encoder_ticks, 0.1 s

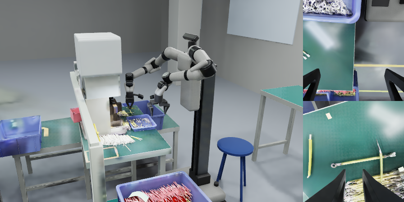R joints -20 60 -29 -107 -48 -49 -72, 396 -236 38, 0 -1 -100, 25 97 -1, 23. L joints -55 73 -73 -140 -7 58 -59, 310 191 139, 1 1 -100, -100 -3 -1, 89. Camera 881 1718 824, -30 -89 -34, -95 32 0
1816,2736,1716,826,1507,1489,1225,23,1424,2874,1212,450,1974,2712,1382,89

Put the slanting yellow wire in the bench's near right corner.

1785,2652,1702,878,1466,1412,1203,24,1424,2874,1212,450,1974,2712,1382,89
